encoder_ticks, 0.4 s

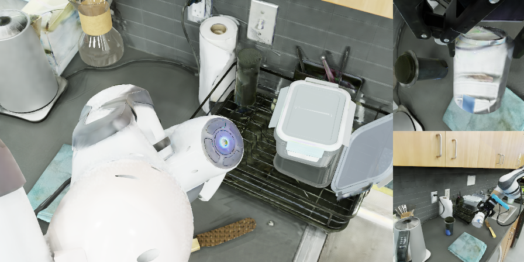R joints -111 45 73 -150 -11 155 20, 426 -88 165, 27 58 -77, -68 -45 -58, 72. Camera -51 -419 918, 60 27 -76, 41 -91 0
782,2564,2877,339,1923,3810,2277,72

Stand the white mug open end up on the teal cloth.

849,2642,2824,316,1963,3870,2306,31
